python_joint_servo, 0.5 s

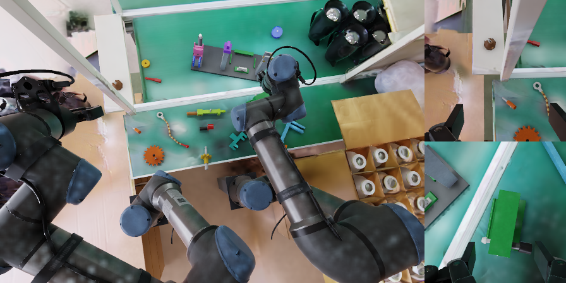R joints -82 -77 -123 -64 74 70, 426 -381 204, 15 -25 -96, -89 -45 -2, 64. L joints -46 -53 -112 -85 70 40, 373 281 408, 47 -2 -88, -2 -100 2, 88. Camera 140 -14 994, 13 -11 -99, -18 -98 8
right.servo_j([-1.430, -1.345, -2.141, -1.110, 1.298, 1.218])
right.gripper.move(0.064)
left.servo_j([-0.804, -0.926, -1.948, -1.481, 1.218, 0.696])
left.gripper.move(0.088)

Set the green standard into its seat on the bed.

right.servo_j([-1.480, -1.458, -2.122, -1.084, 1.313, 1.359])
right.gripper.move(0.061)
